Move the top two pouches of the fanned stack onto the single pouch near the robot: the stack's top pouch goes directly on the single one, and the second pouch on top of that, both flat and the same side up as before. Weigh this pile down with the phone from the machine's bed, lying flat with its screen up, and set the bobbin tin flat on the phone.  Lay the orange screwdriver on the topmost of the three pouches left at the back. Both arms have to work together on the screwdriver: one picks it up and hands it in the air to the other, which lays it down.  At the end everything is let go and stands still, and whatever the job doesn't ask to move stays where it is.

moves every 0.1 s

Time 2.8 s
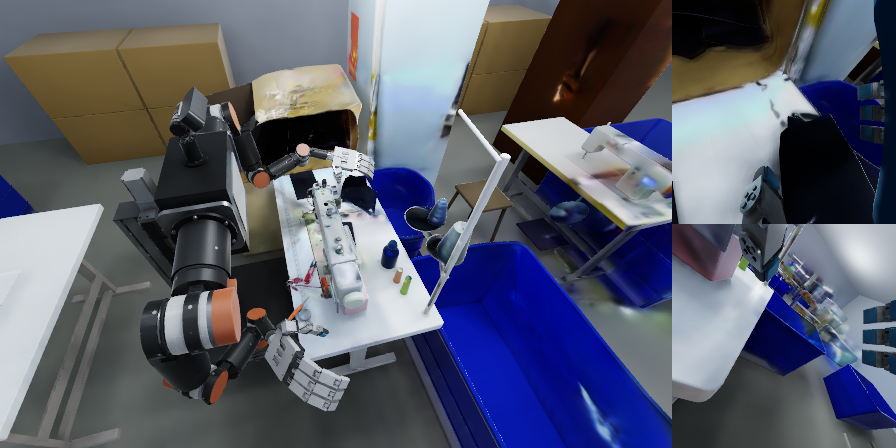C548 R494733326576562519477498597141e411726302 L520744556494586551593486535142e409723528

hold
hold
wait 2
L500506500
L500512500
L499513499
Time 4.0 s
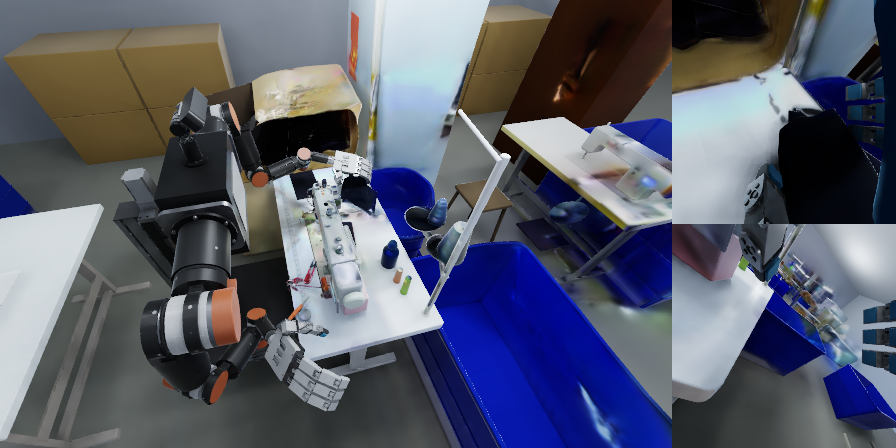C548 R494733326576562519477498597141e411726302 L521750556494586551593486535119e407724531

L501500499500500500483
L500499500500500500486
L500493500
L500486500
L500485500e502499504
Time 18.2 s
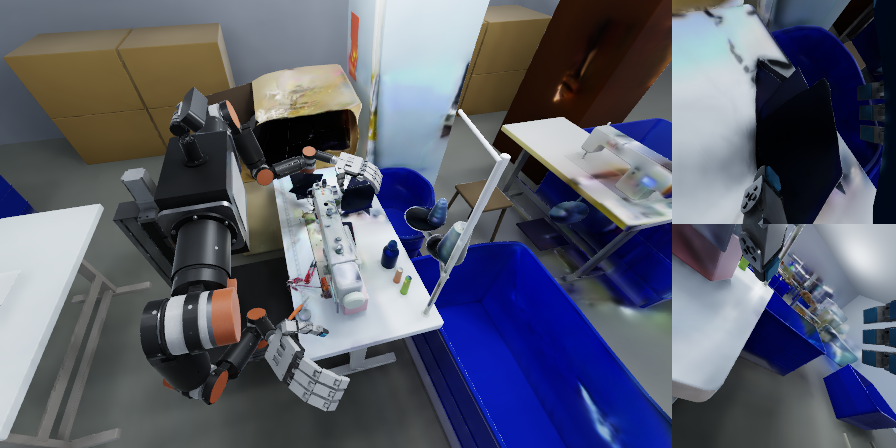C548 R494733326576562519477498597141e411726302 L526743532501599517598495520142e414720530

L491502452489505495500
L494501466492503496500e486506493
L496502479495501499500e489505502
L497501491
L499500498
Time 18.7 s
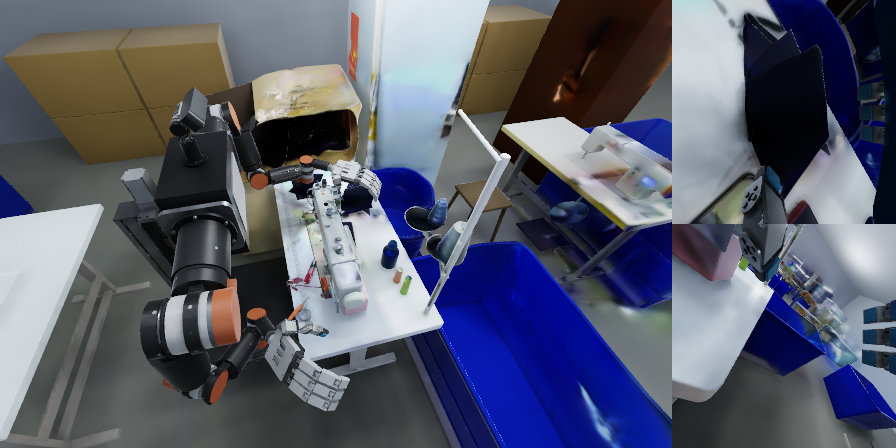C548 R494733326576562519477498597141e411726302 L523744516507600505598492516142e408722525

hold
hold
L496504495501504501500
L492508491501508502500
L493511491501508502500
L494512493501507502500
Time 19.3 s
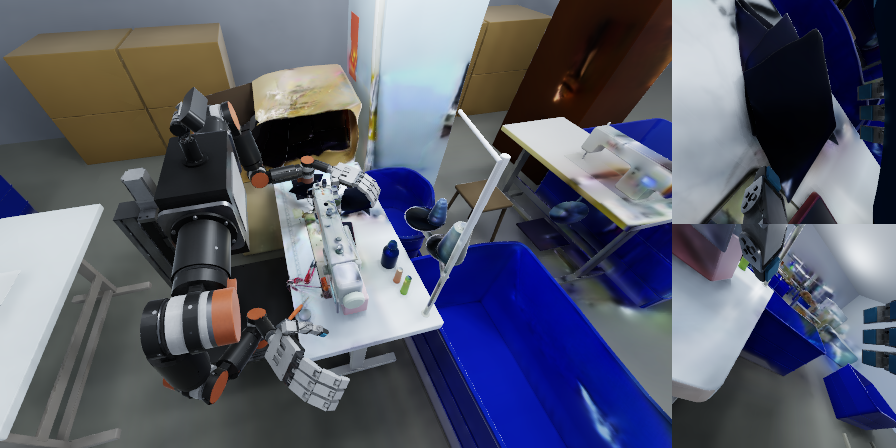C548 R494733326576562519477498597141e411726302 L520748513505600506600495506142e409722528

L497512496500504502500e500500511
L500512499e499501508
L505507500
L511502501
L513499504500496500500
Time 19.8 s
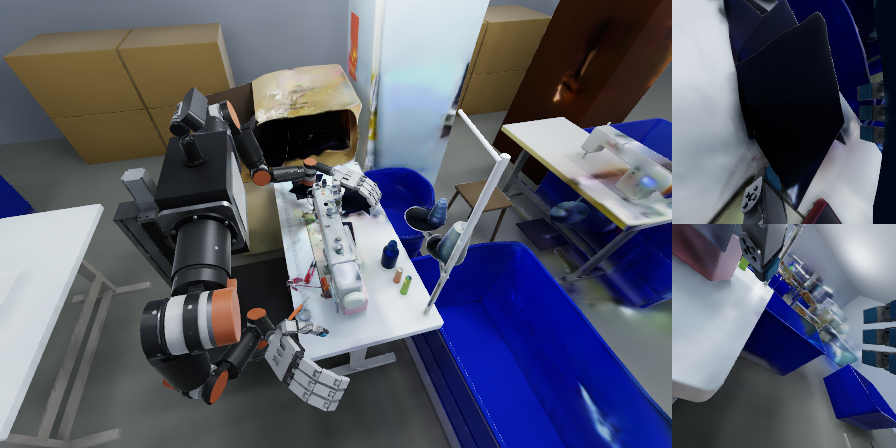C548 R494733326576562519477498597141e411726302 L523752513503600506600496505142e411721530

L513498507500493500500
L511499507500494499500
L510499506500494499500
L505499503500497500500
Le499501506
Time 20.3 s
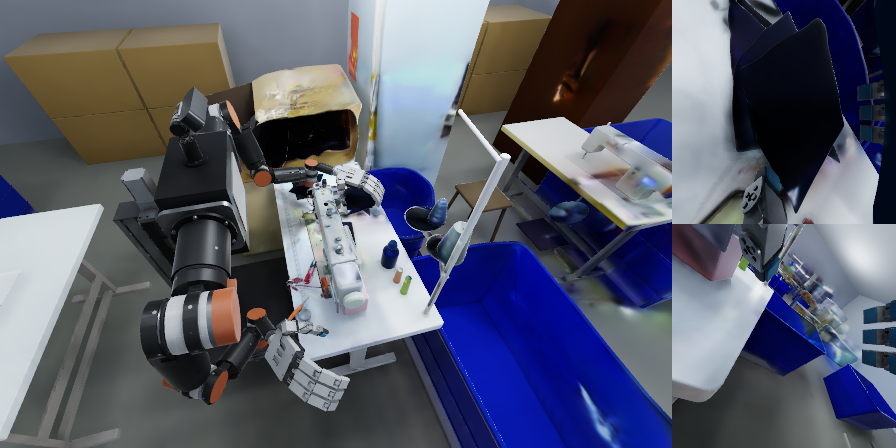C548 R494733326576562519477498597141e411726302 L527751516504600506599496514142e412720528

L496504499e494504506
L491508498
L494506498
L499502499
hold
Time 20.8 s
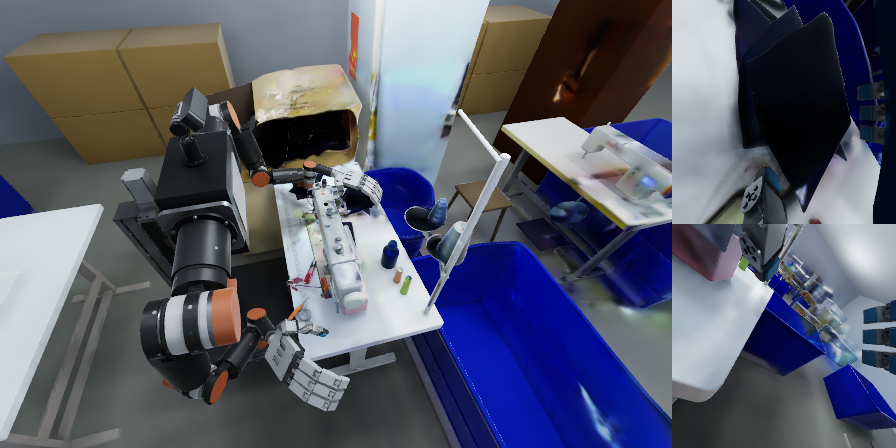C548 R494733326576562519477498597141e411726302 L525753515504600506599496514142e410722528

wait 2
L502501499499493499500
L503502498499487497500
L503503496499491498500
L505503496498494501500e499499497
L504503499499497506500e504500515
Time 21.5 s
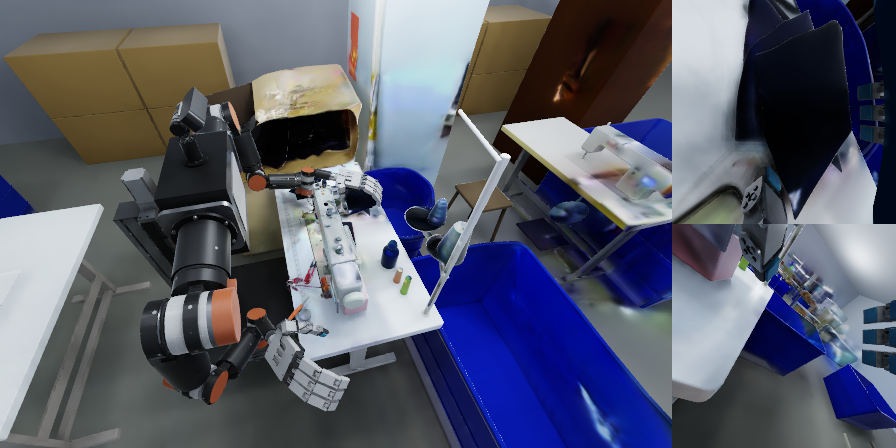C548 R494733326576562519477498597141e411726302 L527754514503600505596496529142e408722522

L501504499501500509500
L504501503502500505492
L506499502501500501492
L508498500500500500494e507497510
L509497500500500500492e508496511
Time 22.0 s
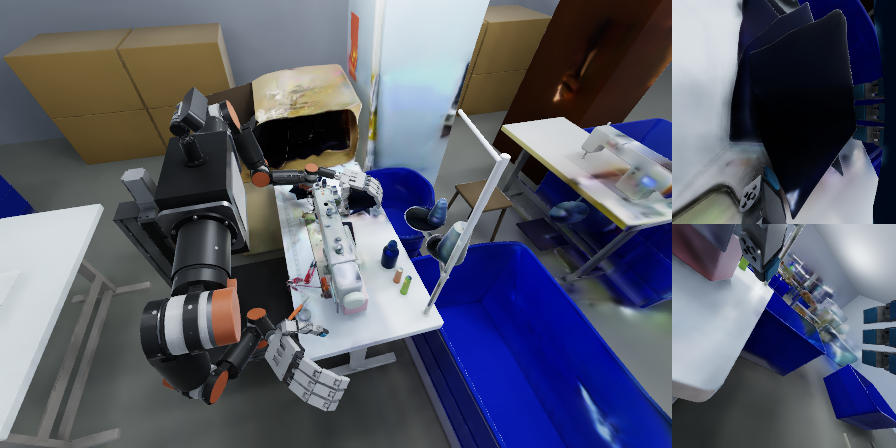C548 R494733326576562519477498597141e411726302 L530755514496600506596502529129e411720528

L506491501
L503485500500500500506
L502486501501500500507
L501487501501500500506
L501493501
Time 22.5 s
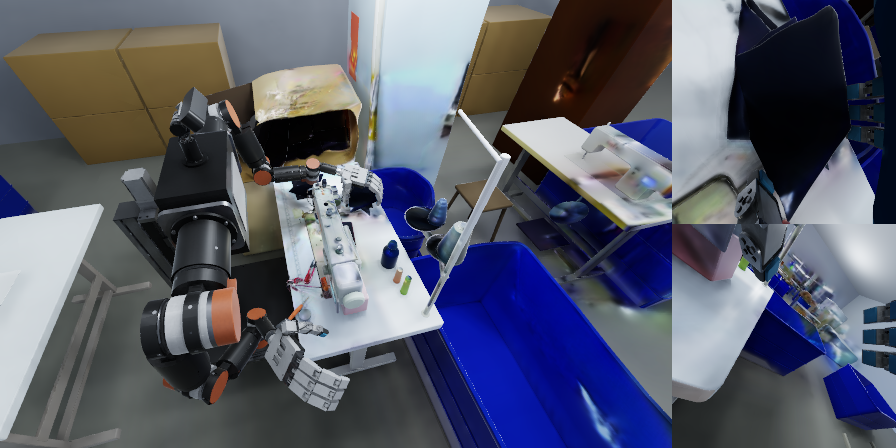C548 R494733326576562519477498597141e411726302 L531749514496600506596502529125e413719529

L501498501e500500506
Le499501506
hold
hold
hold
L493500505501497501500
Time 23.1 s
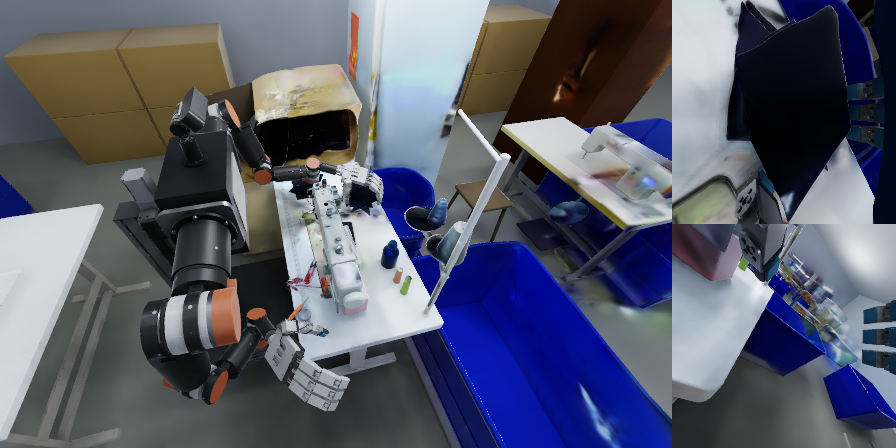C548 R494733326576562519477498597141e411726302 L531748515496600506595502530125e413720531

L487499509502495503500
L475495519502495507500
L465491528502494511500
L460489533500498513500
L457487532496504513500e502503530
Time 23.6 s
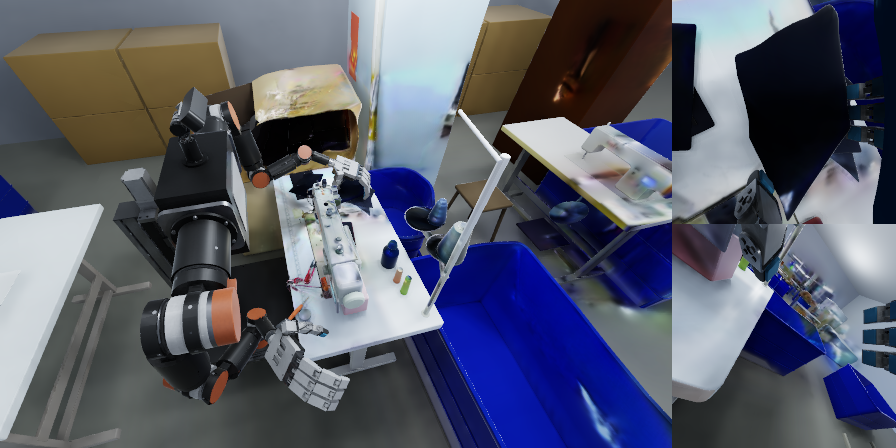C548 R494733326576562519477498597141e411726302 L516745524479598507592517535125e410722527

L455489532494508509500e494506545
L454492531494510505500
L451499527494510500500
L449503525494511497500
L447509520495510495500
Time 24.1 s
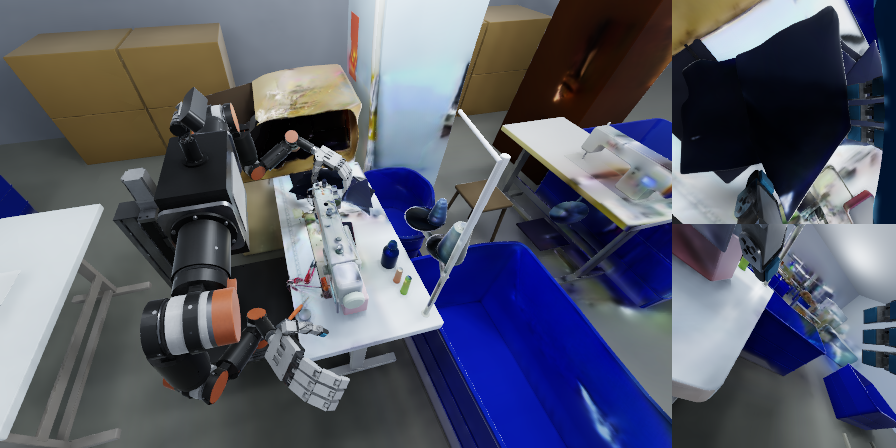C548 R494733326576562519477498597141e411726302 L488742540475597499596525512125e396727548

L447511516497508492500
L445514509499506491500
L444515505501505490500
L449513500503502491500
L455510497504500492500
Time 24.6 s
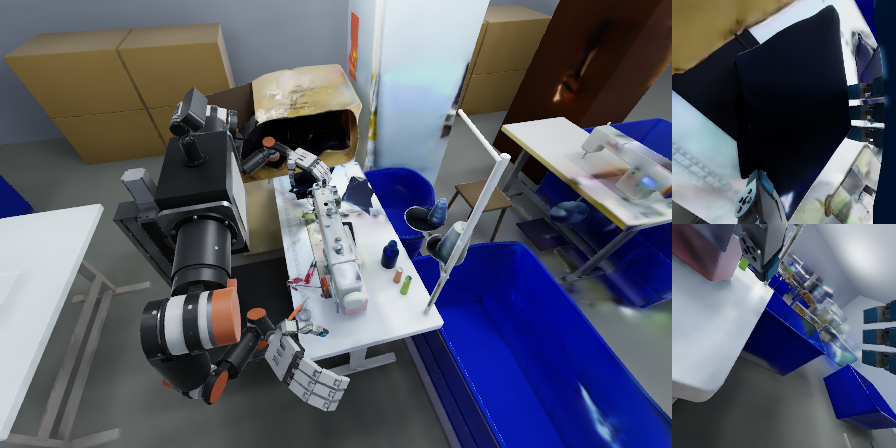C548 R494733326576562519477498597141e411726302 L460747544495600504600505503126e370732545

L467509497504500494500
L478510497502500497500e507503458
L491509498
L498511499
L496507500500500500513
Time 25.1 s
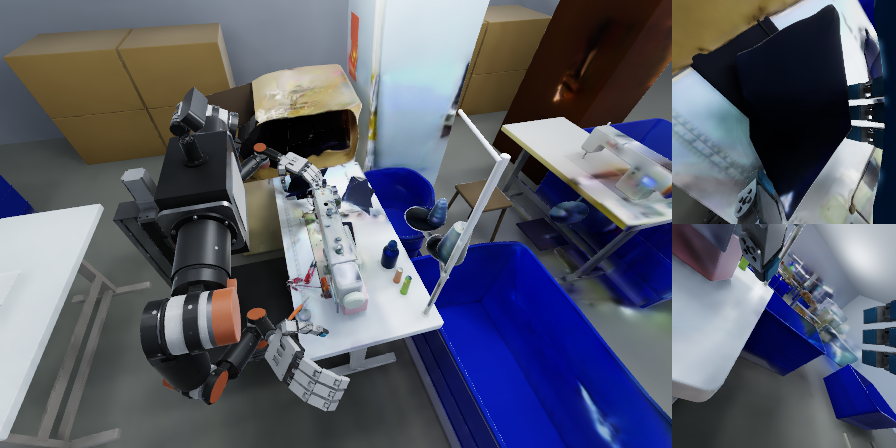C548 R494733326576562519477498597141e411726302 L452753543499600507600501503127e366733532

L495501501500500500513
L493499502500500500517
L490499502500500500512e500500497
L494499501500500501506e502500496
hold
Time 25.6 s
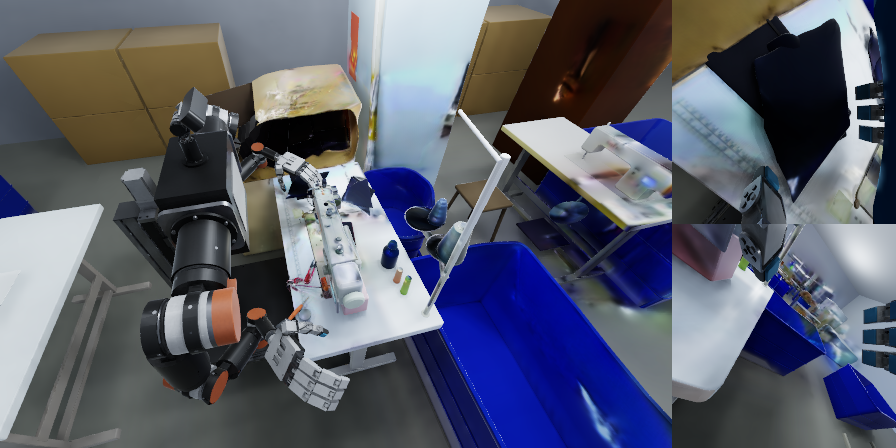C548 R494733326576562519477498597141e411726302 L449752544499600506600501503139e365733531

hold
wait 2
R496501506497496501500 L500491500498500496500
R491501512495493503500 L500482500496500492500
R482503521491487506500 L518485505498498494500
R476504530487481507500e474488480 L537489510501497497500
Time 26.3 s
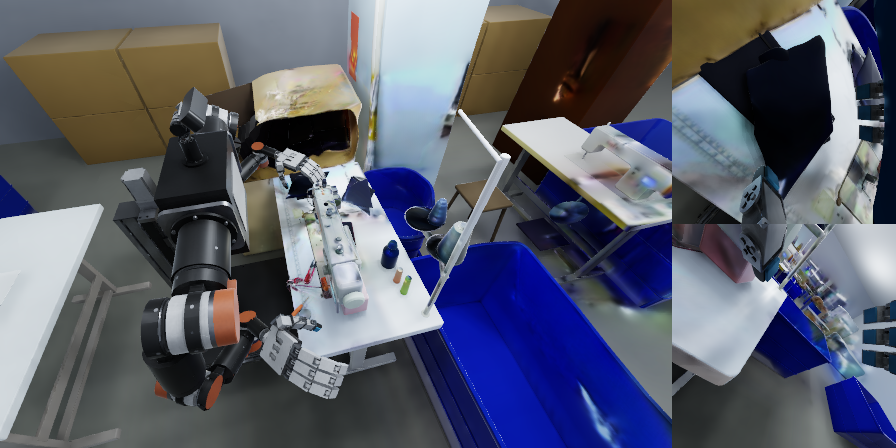C548 R488734333569569523462507592142e408724297 L454747545506600504600494505140e369733532

R472505534485478508500e474486478 L551494513504496500500
R470506534485479509500 L558500515506495502500
R469505536485478508500 L559500516507495503500
R469505536485478507500 L559499516508494504500e550491504
R470505536485478507500 L560496516509493504500e551487500
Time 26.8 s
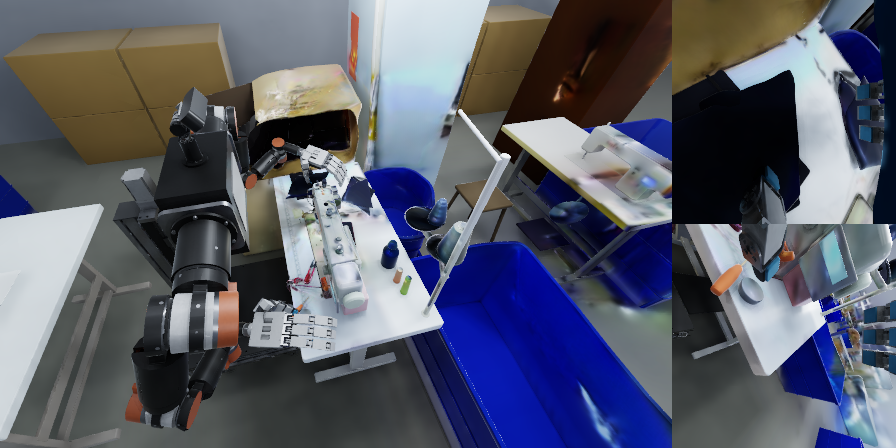C548 R472737353547585524427522564142e401718286 L485747554499598517599498515140e392730535

R471505536485478507500 L560494516510492504500
R472506537485478506500 L559493516511491505500
R473506538485477506500 L559492516511491505500
R478505533487480505500 L552491513510492505500
R482504528489483504500 L545490511509493504500
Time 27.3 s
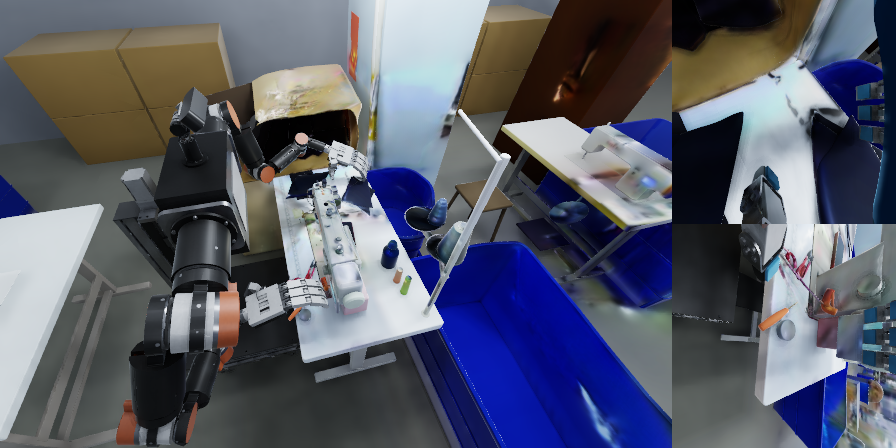C548 R459740373528595514406525523142e403714278 L514745563485592535595504532140e415720535

R489503519493489503500 L532492508507495503500
R493502512496493502500 L520495504504497502500
R497501505498497501500 L509498501
R500500501 L502499500e499501504
R500500500 Le498502505
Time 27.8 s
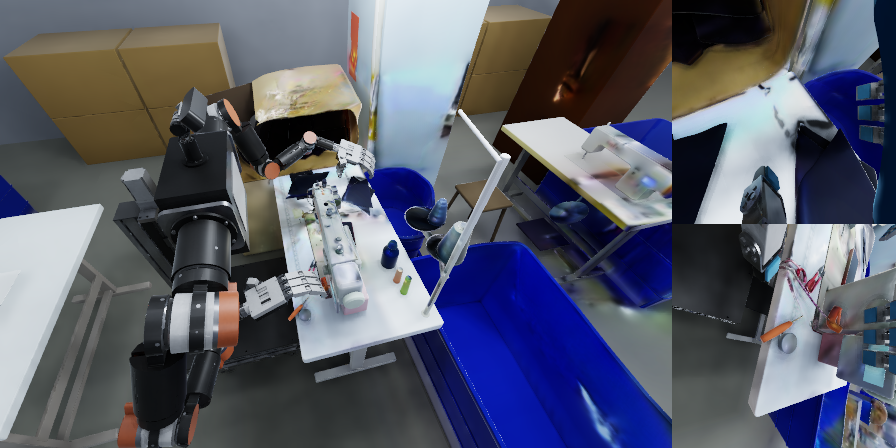C548 R456741377525596511404523513142e404714277 L522743564481590539593504536140e421716535

hold
hold
hold
R495502508500499500500 L502506500
R491503517500498501500 L503513501
R484506532499497503500 L502514500
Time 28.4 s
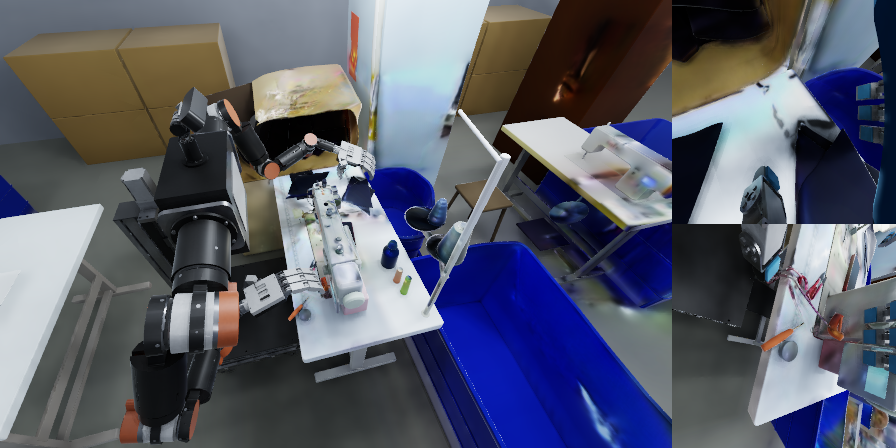C548 R453742382523597511403522511142e403716282 L523747565481590540593504536141e421716535

R479508543498497504500 L500513500
R481507550499496503500 L495507500
R485506554499495503500 L490502500
R491505555499495503500 L488500503
R495505556499495504500 L488500506e490507507
